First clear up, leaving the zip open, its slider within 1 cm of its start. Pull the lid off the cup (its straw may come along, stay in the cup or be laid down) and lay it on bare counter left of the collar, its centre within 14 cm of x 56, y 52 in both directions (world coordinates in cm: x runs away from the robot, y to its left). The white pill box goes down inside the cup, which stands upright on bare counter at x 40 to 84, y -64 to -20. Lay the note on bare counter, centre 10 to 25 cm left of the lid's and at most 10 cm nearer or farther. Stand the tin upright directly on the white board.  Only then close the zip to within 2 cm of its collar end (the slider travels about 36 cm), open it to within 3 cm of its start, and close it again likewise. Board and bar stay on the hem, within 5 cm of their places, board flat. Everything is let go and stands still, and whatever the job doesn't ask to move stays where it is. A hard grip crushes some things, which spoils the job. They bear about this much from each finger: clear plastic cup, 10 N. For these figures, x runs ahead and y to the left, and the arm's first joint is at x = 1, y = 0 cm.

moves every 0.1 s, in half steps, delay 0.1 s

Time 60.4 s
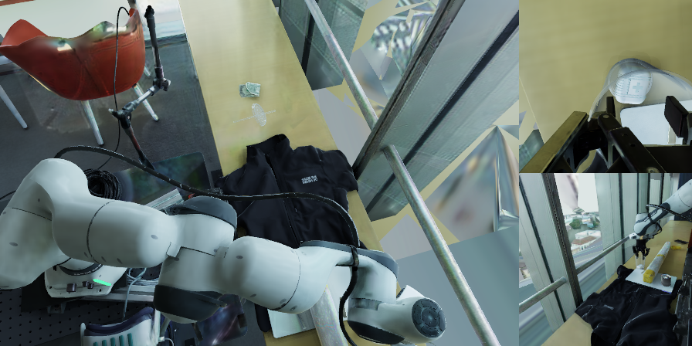C563 R583761268501600501400501490048e473650290

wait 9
R496486501
R496474501
R491446508
R484422515
R463410543498498502486
R441410569499496504486
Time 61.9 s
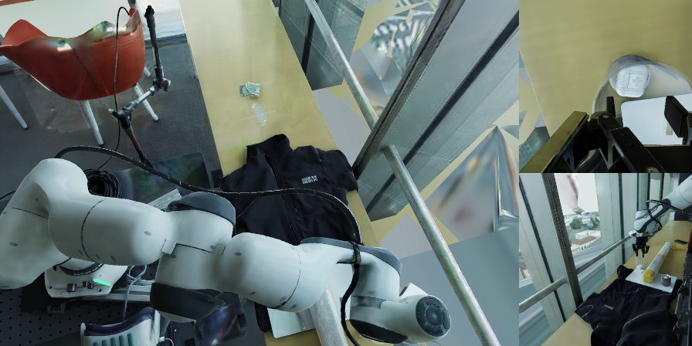C563 R583755268502600501401502490046e473644290

R409434607499492504490
R385456632499492504500
R366484648496492503500
R356498649496494503500
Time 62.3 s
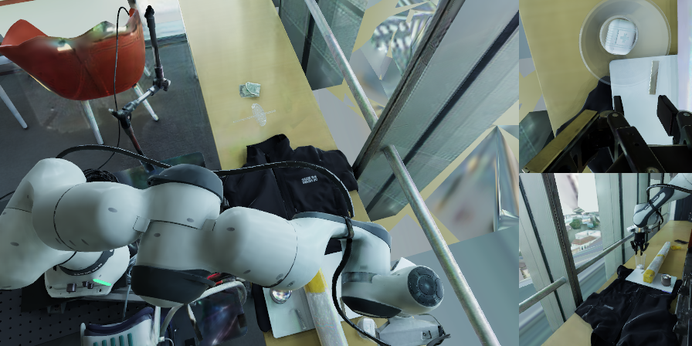C563 R576745284502600502401502483034e469626295

R353512646496496503500
R358520639496496501500
R367532631496498501500
R376542625496498499500
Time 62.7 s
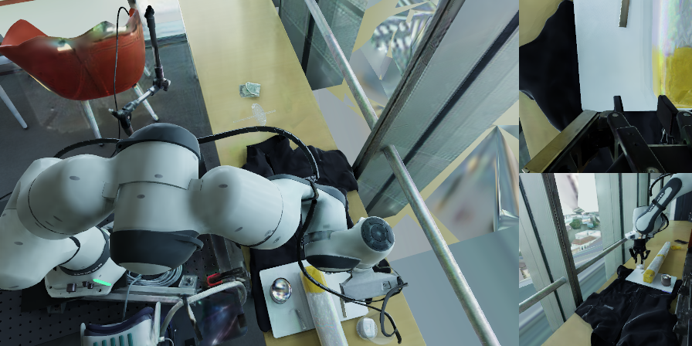C563 R557749308500600502403500477034e464612304

R394548612496500499500
R408550600496500499500
R437538570
R461526543497504496500
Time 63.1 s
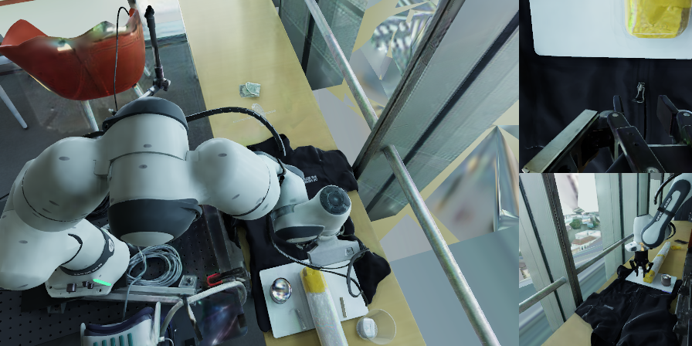C563 R539758328499600502404499472034e461609312

R488510514497506496500
R503502495497508496500
R512496488497508496500
R516494485495508497500
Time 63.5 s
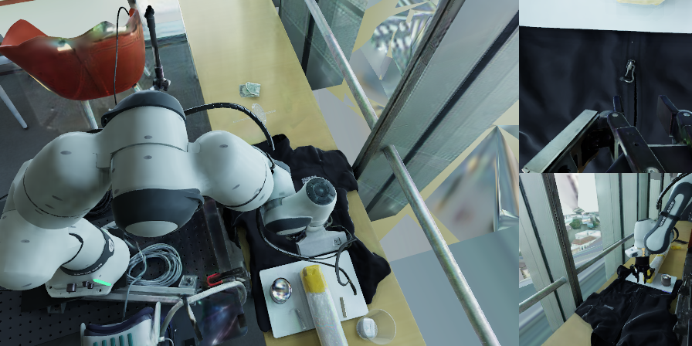C563 R534761334499600502404499471034e461609314

R516494485495508497500
R516494485495508497500
R512496490497506496500
R510498496
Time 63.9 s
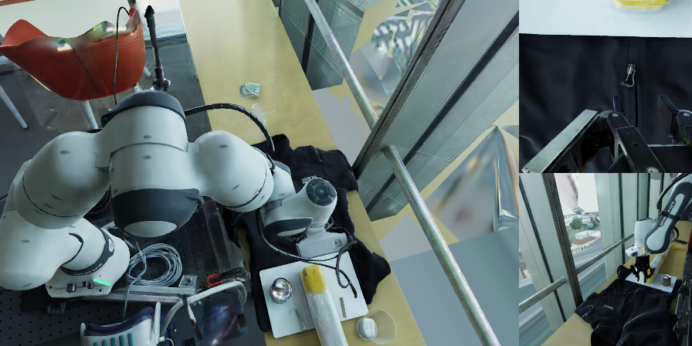C563 R535760332500600501404500473034e461608314

R506500501
R505500503
R502502502
hold
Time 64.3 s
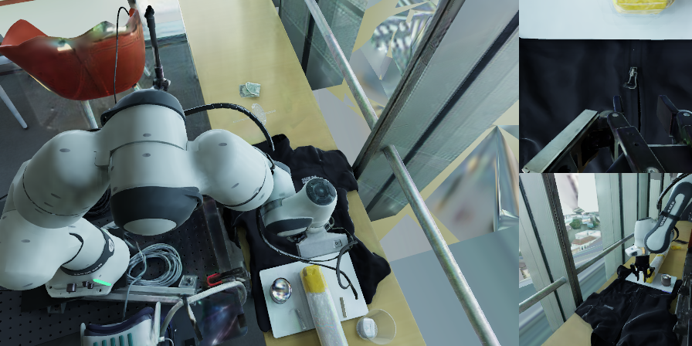C563 R536760332501600500403501475034e461608315

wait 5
R502510500
R502520500
R504540499
R506560499
R506576499
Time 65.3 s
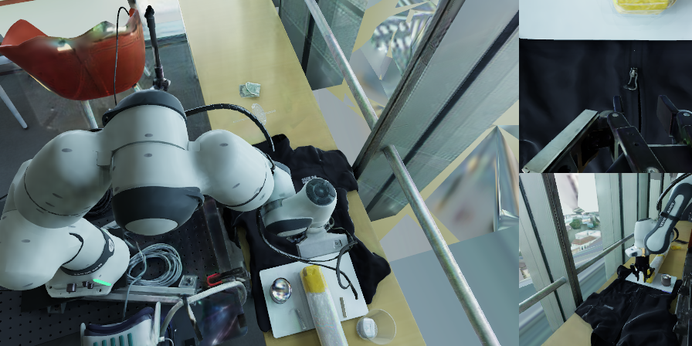C563 R536761332501600500403501474034e462610315

R508584499
R508576501
R510564500
R511544502
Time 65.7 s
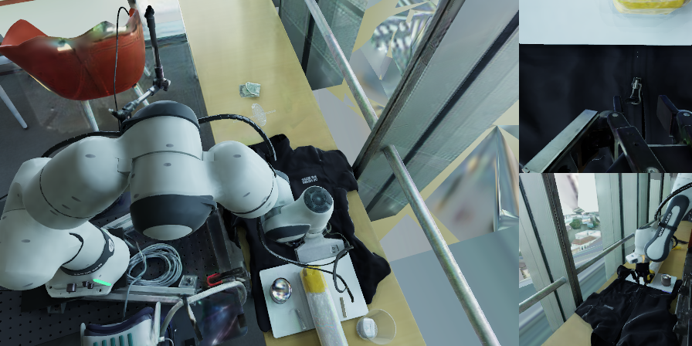C563 R535771331500600500403500474034e465616315

R511530502
R509518503
R507512503
R504510501500500500466
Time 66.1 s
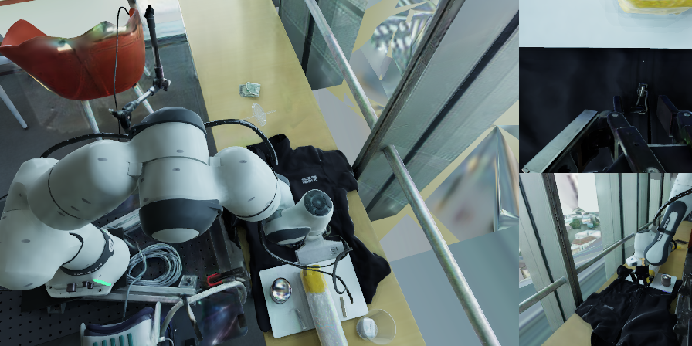C563 R536775331500600500403500474034e467619315

R502510502500500500466
R502510502500500500469
R502508502500500500479
R502504502500500500482
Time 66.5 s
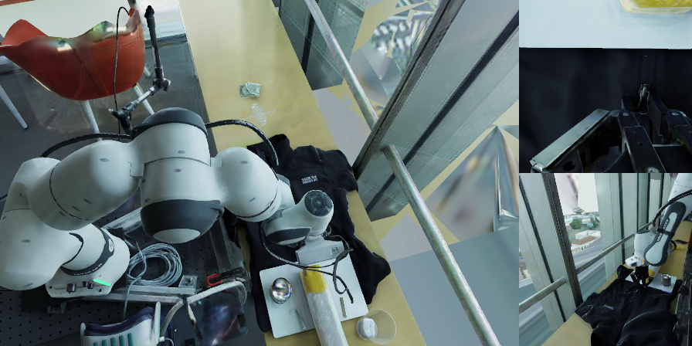C563 R536775331500600500403500474019e467620316

R502502502500500500482
R502502502500500500482
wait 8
R500498510
R496498521
R488498547
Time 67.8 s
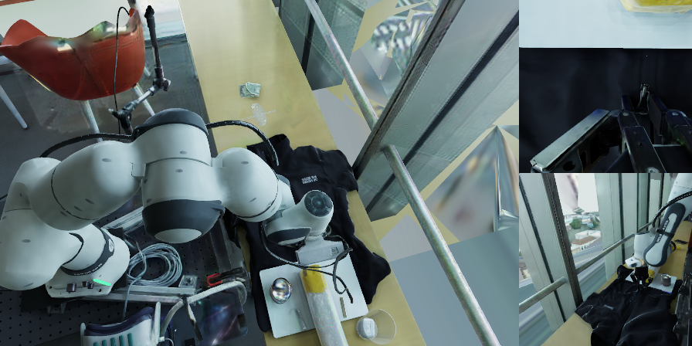C563 R536776332500600500403500474019e468621316

R482496568
R474496596
R467494613
R465494624
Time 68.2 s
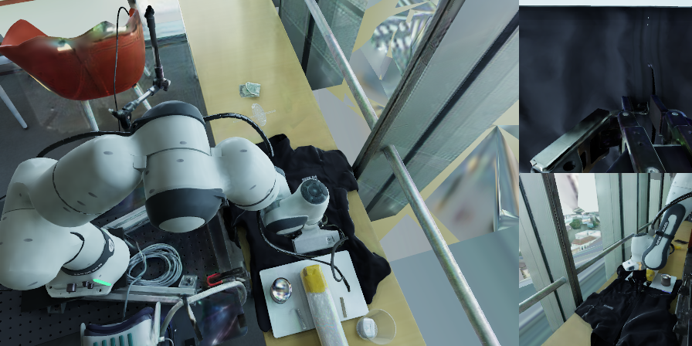C563 R533777342500600500403500474019e467621321

R463492626
R465492622
R466492620
R468494615
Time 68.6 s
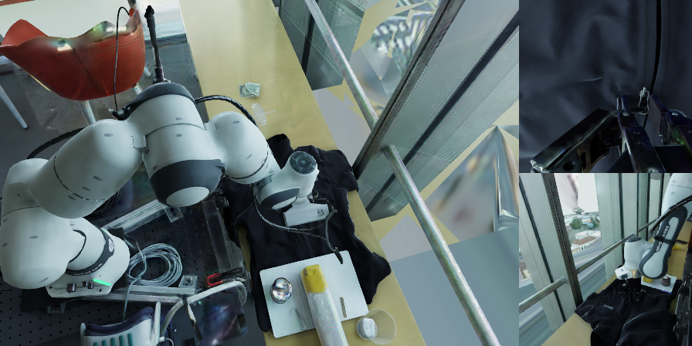C563 R527776362500600500403500474019e464621331

R468494615
R468498615
R468500617
R468502617
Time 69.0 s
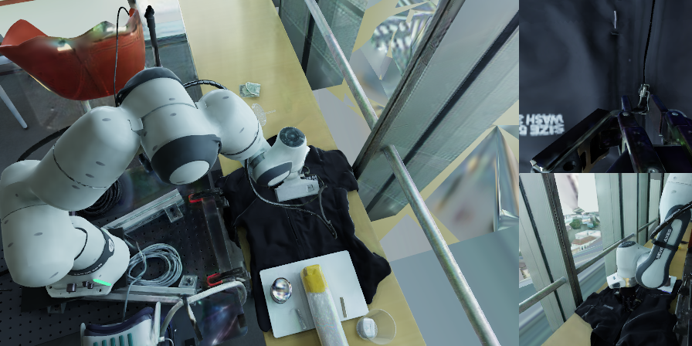C563 R522775381500600501403500474019e461622341

R468504617
R470504617
R470506617
R474506606
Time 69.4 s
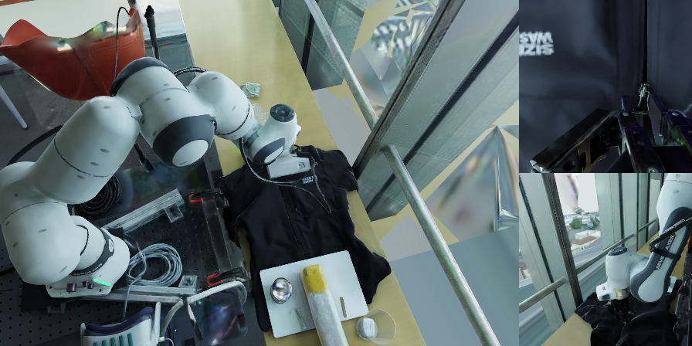C563 R516775400501600501403501474019e457624350

R476506596
R484506570
R492508548
R502508512
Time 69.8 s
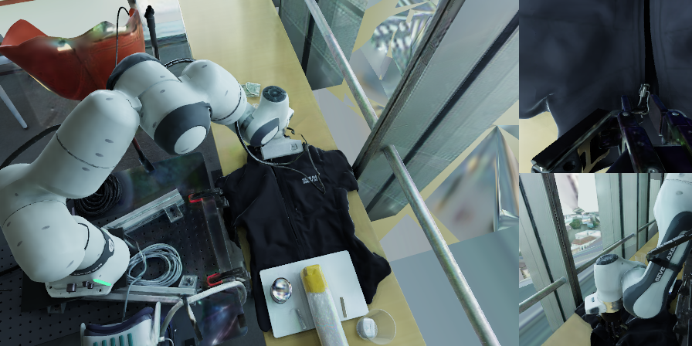C563 R511775415501600500403501474019e453627356

R510506486
R520504452
R528502426
R534502394
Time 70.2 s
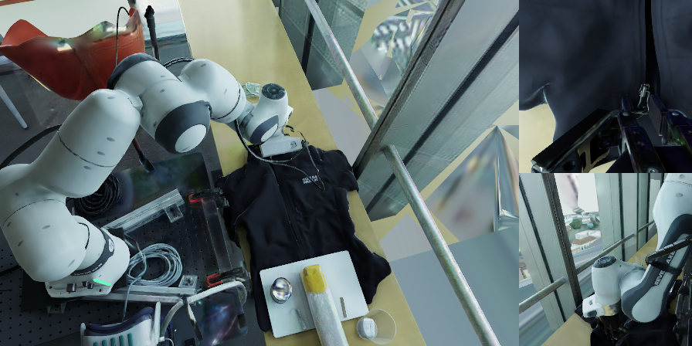C563 R512776415501600500403501475019e453628357

R538500369
R542494357
R541492351
R539490351
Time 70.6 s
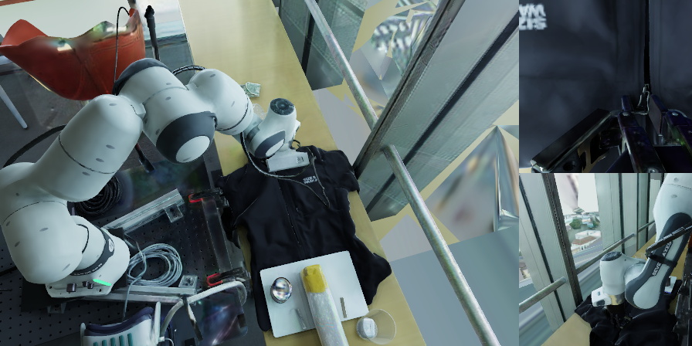C563 R517777400500600499403500476019e457627351

R537490353
R536488358
R536488360
R535488362
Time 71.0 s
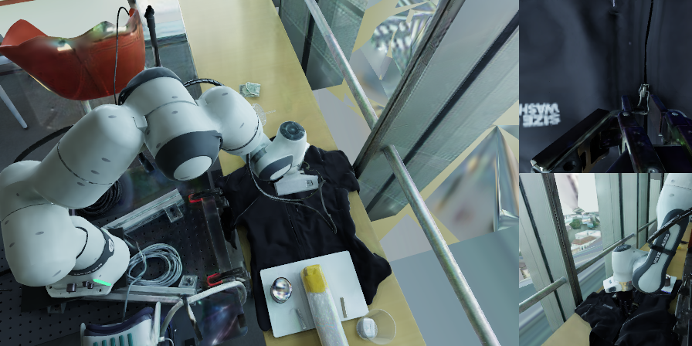C563 R523777380499600498403499476019e461624342

R535486364504496497490
R533486366504496497490
R534486368504496499490
R534484368506496499490
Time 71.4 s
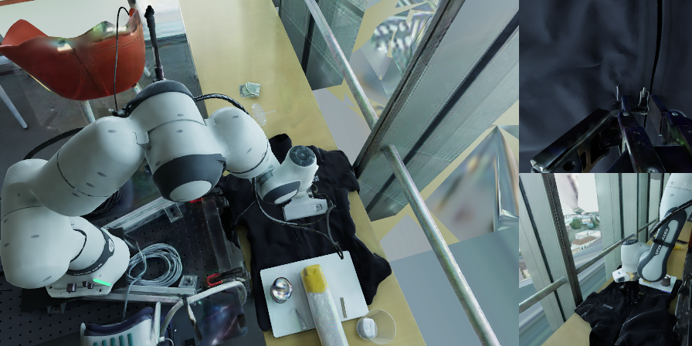C563 R529778361499600498403499476019e465623332

R534484370506496499490
R530482383506496497490
R525482398506494497490
R516482428506494497490
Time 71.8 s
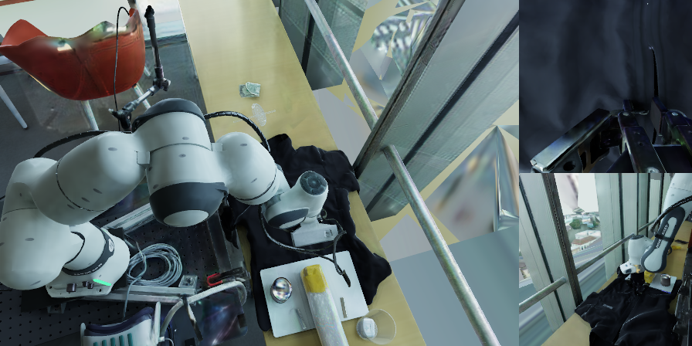C563 R534778341499600498403499477019e468622322

R510484452506494499490
R500484486506494499490
R492486510506494499490
R483486542504494499490
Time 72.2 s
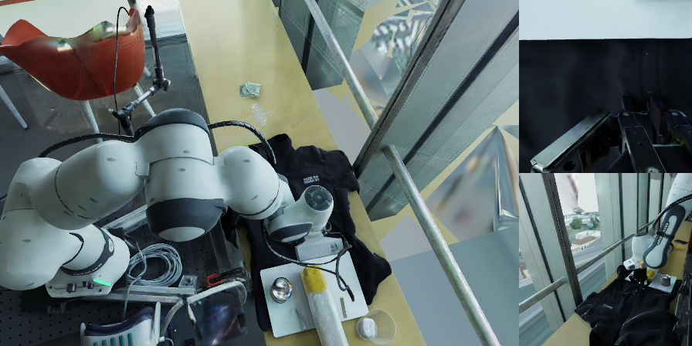C563 R537778334500600498403499477019e468622317

R475486567504494499490
R466486597504494499490
R460486619504496497490
R458484629
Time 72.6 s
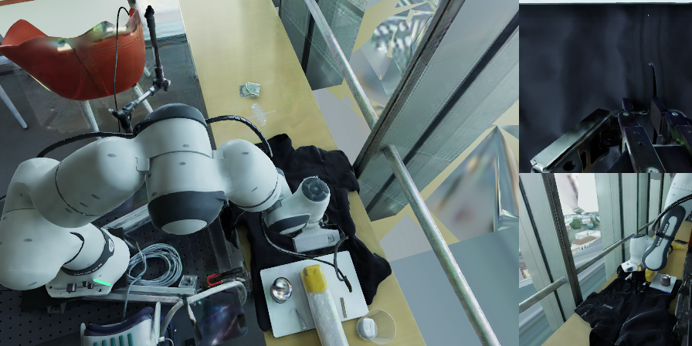C563 R534778342499600499403499476019e468622321

R456484630
R457484627
R458484621
R460486619
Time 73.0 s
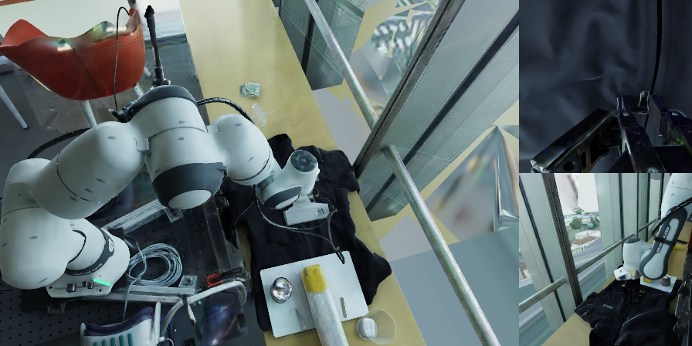C563 R528777363500600499403500476019e465622331

R460488617
R462490616
R461494614
R461498614
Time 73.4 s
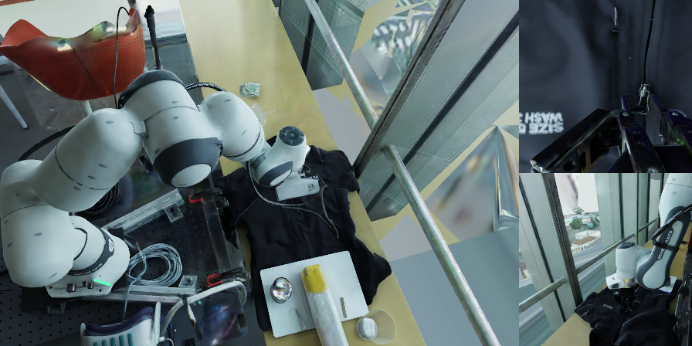C563 R522776382502600500403502475019e461622340

R460502617
R460506617
R460506617
R464508606
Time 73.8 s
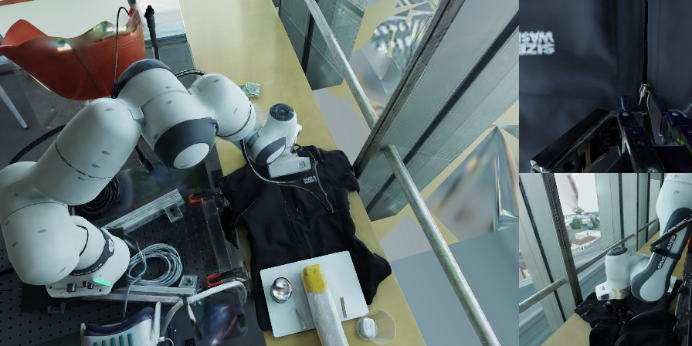C563 R517775400502600500403502475019e457624349

R466508593
R473508568
R480510546
R488510522
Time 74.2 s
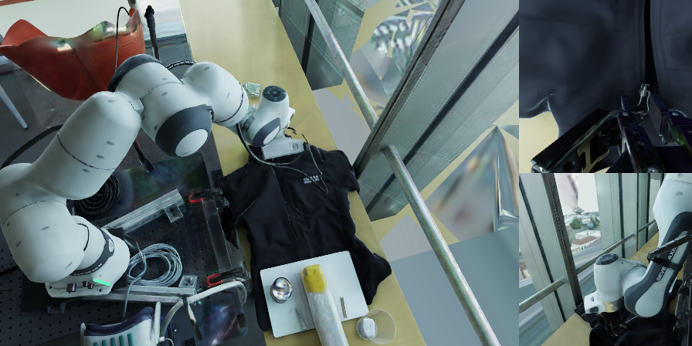C563 R513775415503600500403503475019e454627355

R493508505
R495506497
R495504495
R495502493
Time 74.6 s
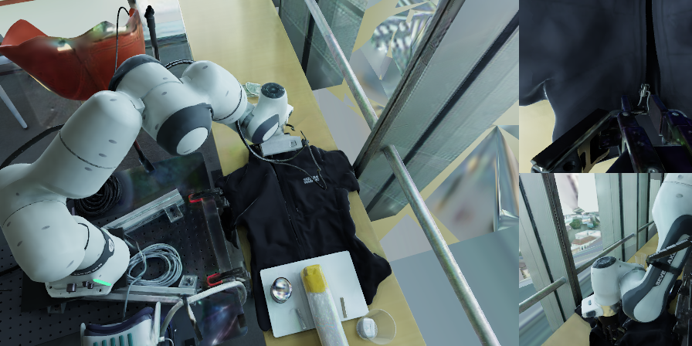C563 R512775417503600500403503475019e454629357

R495502493
R495502493
R495502495
R497504492
R497504492
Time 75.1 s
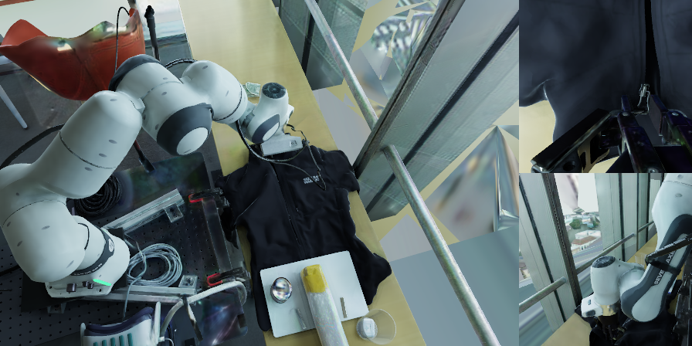C563 R512775417502600500403502476019e454629357

R497504492
R495502495
R495502497
R494500499
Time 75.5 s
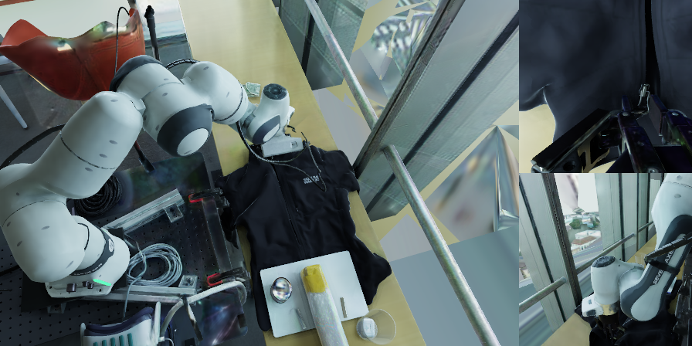C563 R512776416501600500403501475019e454629356

R494500501
R494500501
R494500501
R496500501
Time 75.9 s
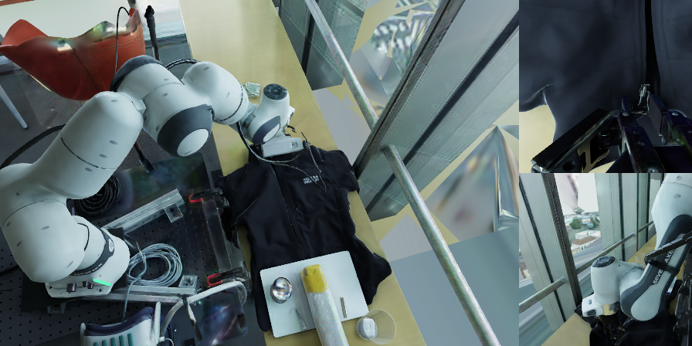C563 R512776416501600500403501475019e454629356

R496500501
hold
hold
hold
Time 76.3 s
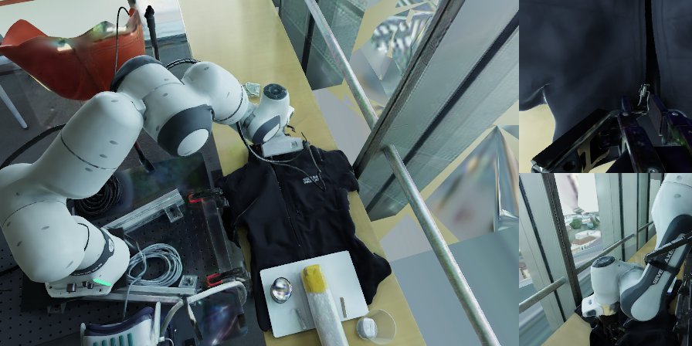C563 R512776417501600500403501475019e454629356

hold
hold
hold
hold
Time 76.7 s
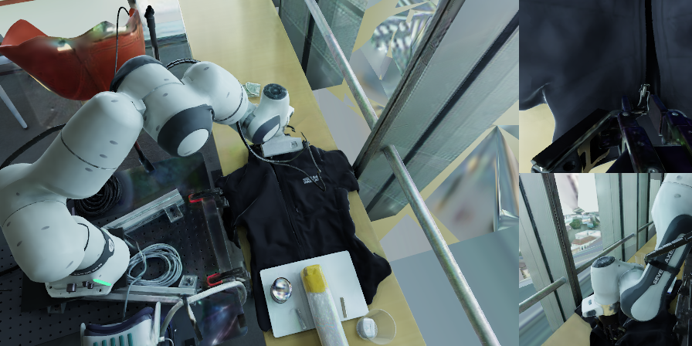C563 R512776417501600500403501475019e454629356

hold
hold
hold
hold
hold
